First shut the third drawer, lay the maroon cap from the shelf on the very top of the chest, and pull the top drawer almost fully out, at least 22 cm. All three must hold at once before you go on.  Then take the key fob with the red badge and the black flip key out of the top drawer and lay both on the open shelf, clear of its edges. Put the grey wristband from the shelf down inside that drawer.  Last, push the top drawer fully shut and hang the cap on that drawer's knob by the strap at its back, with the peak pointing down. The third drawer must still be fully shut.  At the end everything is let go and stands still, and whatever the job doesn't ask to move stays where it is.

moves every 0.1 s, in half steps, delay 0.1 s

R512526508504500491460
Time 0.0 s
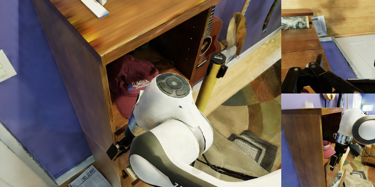C555 R486684329470595500422475442084e588604244

R526554517510502479460
R534574525512502473460
R536588533515504468460
R537592537517504467460
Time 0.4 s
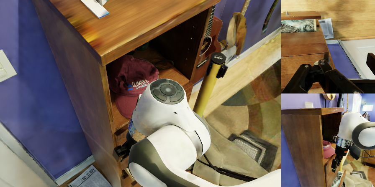C555 R491692330481598504420486441055e587604245

R537590539517504467460
R537590539517504467460
R537588539518502469464
R537590539518502469473
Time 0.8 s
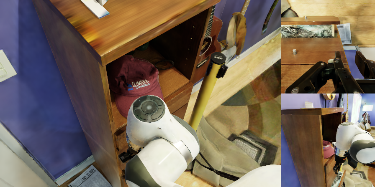C555 R497706334498599512419505442018e582604249

R537590537520500471483
R535592535520498471492
R534592533521496473500
R522568526516498480500
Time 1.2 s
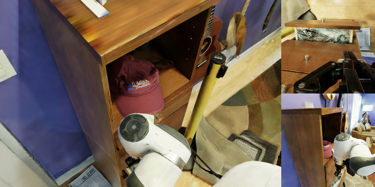C555 R504721339514596522422525442001e577604255

R522568524516494482500
R522572526518490482500
R526582525520488481500
R527594521522484481500
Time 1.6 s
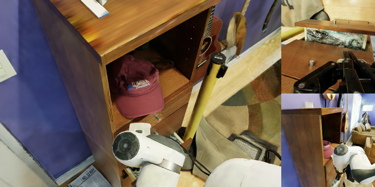C555 R508729341522593530428537441001e573606259

R526600517523482483500
R524596515521480485500
R521596510518478488500
R520596508516476488500
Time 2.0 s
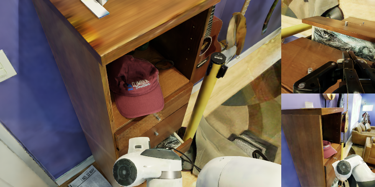C555 R513744342527585545440552439001e567608267

R520598506516474490500
R519600504512472491500
R518604500511472493500
R516604497509470494500
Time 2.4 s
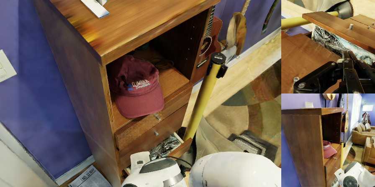C555 R516756342525580554451559436001e563612273

R508576498505480497500
R506578492503478497500
R505580493505474497500
R506588490505468497500
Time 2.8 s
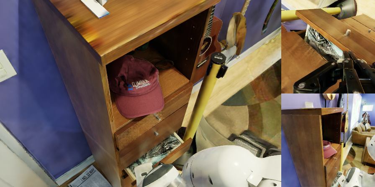C555 R518768341521577560462563432001e558616280

R508602490505466497500
R509608494503464497500
R506598499505468497500
R485584526505468497500
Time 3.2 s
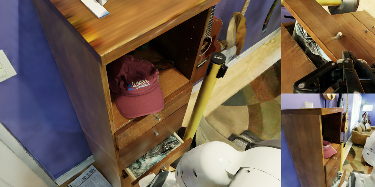C555 R521783339509576564478565427001e552624288

R460572552505466497500
R455552555506474499500
R447538567504478499500
R445526574502480500500
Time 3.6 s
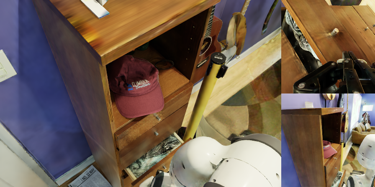C555 R517789344502575566487566426001e549629293

R452518562502484498500
R451514566500484498500
R451512566500484498500
R454510561500484498500
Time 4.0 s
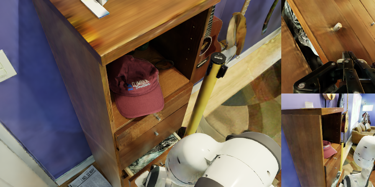C555 R511790351499574567492567426001e547633296

R456510559500486498500
R460510552498488498500
R465510547498490500500
R470510541498490500500
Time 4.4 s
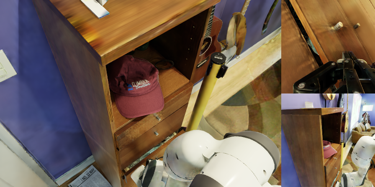C555 R507790357496574567495567426001e546635298

R473510537498492500500
R475510534498492498500
R477508534498494498500
R477508534
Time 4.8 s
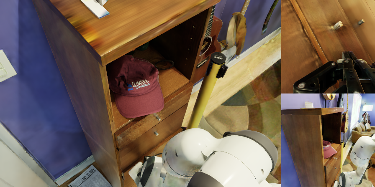C555 R504790360495574567497567426001e546636299

R480508531
R483508526
R488508521
R490506519
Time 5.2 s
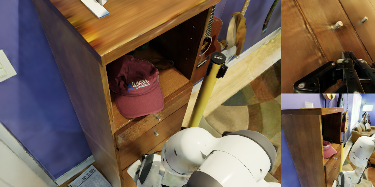C555 R503791361494574567497567426001e546637300

R491506516
R491506516
R493506516
R495504513
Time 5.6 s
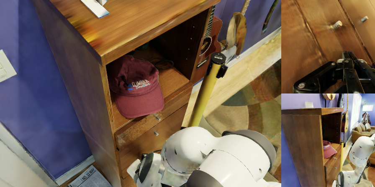C555 R503792362494575566498566425001e546638300

R493500514
R492496512
R490494512
R490494512
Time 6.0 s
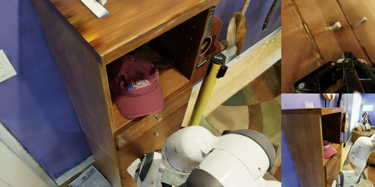C555 R503792362494576565498565424001e546638301

R490494512
R490494512
R490494512
R490494512
R508482492504500501528
R526468472504500501528
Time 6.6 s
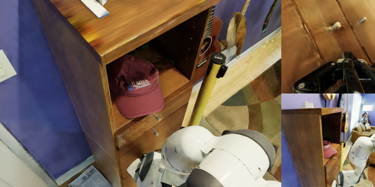C555 R503792361495576565498565424003e546638300

R544456451506500501525
R543452454507500503517
R552412449515498503508
R557378444519496504500
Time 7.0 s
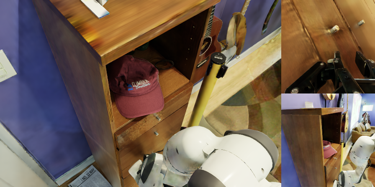C555 R506790360495575566499566425029e548634298

R562344445526494505500
R552368449521496503500
R553358451524496505500
R553352451528494504500
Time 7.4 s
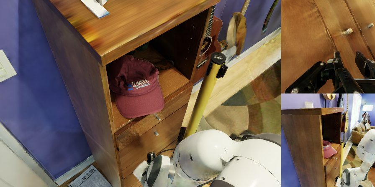C555 R510773358493569572500572431029e554623289

R555340453530492504500
R549376452523492503500
R549368454525492503500
R550362456529492502500
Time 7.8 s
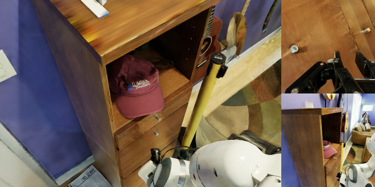C555 R513752357489560580500580440029e564612274

R544346457535490502500
R541332456540488503500
R533326456542488505500
R529326457544488506500
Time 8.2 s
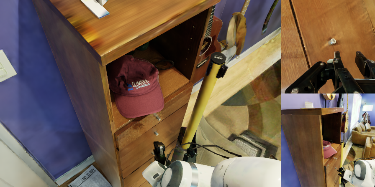C555 R514732357486548587500588452029e574606262

R520330461547488510500
R512336462550486511500
R503344467552486511500
R497350468552486513500
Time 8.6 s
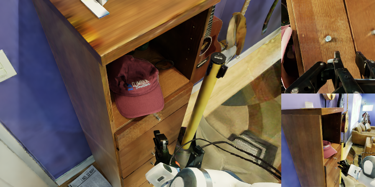C555 R511706357479526594497596473029e585604246

R490360482548486514500
R484370493544486513500
R494418491531490510500
R501460485518492508500
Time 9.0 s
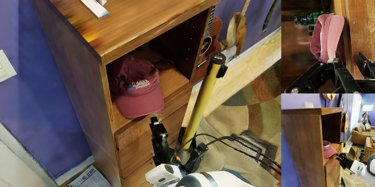C555 R507685359474504597494600495029e590604239

R505494478508494506500
R509508475505494505500
R509512475503494505500
R509512475503494505500
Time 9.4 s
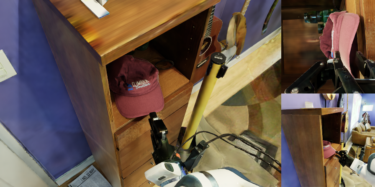C555 R507682359473501596493600497029e591604238

R511512477503496505500
R512510481
R509504486
R505500493
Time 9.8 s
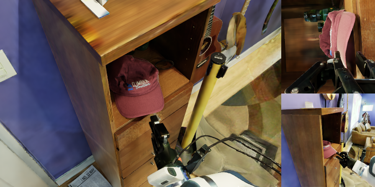C555 R508684357471499596491600498029e592604237

R502496500
R498496502
hold
R499502504
